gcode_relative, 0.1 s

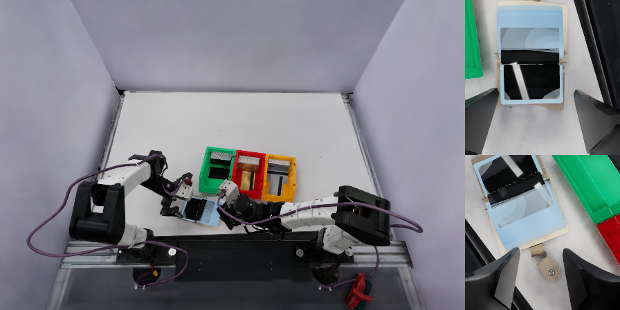R 135 33 53, 44 66 -61, 79 -61 -9, 50. L 161 180 63, -22 -73 -65, -96 26 3, 90. Camera -169 17 957, 52 -1 -86, 0 -100 1

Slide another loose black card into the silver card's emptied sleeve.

T1 G91 G1 X0.1 Y-1.0 Z-0.3 A0.5 B-1.5 C3.1 S45.3
T2 G91 G1 X-0.8 Y-2.6 Z-4.5 A-1.0 B0.4 C-0.2 S89.2
